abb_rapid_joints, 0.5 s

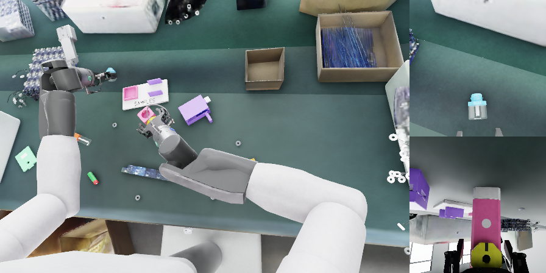R joints 41 28 -78 -101 -118 -26 29, 440 108 94, 60 59 -54, -70 71 0, 63. L joints -35 6 -4 -65 -25 66 25, 617 322 58, 51 13 -85, 28 -96 2, 53. Camera 152 -204 737, 33 19 -92, 6 -98 -18
T_ROB_R: MoveAbsJ [41.4,27.9,-77.9,-101.1,-118.3,-26.5,29.0], vmax, fine, tool0;
T_ROB_R: g_MoveTo 62.5;
T_ROB_L: MoveAbsJ [-35.3,5.6,-3.6,-65.1,-24.9,66.4,24.8], vmax, fine, tool0;
T_ROB_L: g_MoveTo 53.4;

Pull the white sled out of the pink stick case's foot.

T_ROB_R: g_MoveTo 58.5;
T_ROB_L: MoveAbsJ [-37.3,4.7,-3.6,-62.9,-27.3,66.7,29.5], vmax, fine, tool0;
T_ROB_L: g_MoveTo 52.2;
